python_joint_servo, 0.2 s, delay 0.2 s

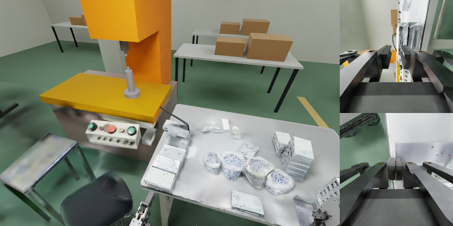R joints 75 -62 -62 -101 40 98 -70, 343 -604 23, 1 -1 -100, 94 -34 1, 2. L joints 77 93 6 -54 79 88 -41, 444 86 91, 94 -33 -1, -1 0 -100, 20. Torso joints 21. Base. Camera 101 0 828, 79 0 -61, 0 -100 0
right.servo_j([1.302, -1.083, -1.078, -1.771, 0.702, 1.714, -1.217])
right.gripper.move(0.002)
left.servo_j([1.349, 1.631, 0.099, -0.944, 1.372, 1.533, -0.717])
left.gripper.move(0.020)
torso.move(0.021)
base.move(0.000, 0.000, 0.000)

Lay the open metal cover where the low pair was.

right.servo_j([1.311, -1.082, -1.083, -1.760, 0.700, 1.716, -1.220])
right.gripper.move(0.022)
left.gripper.move(0.022)
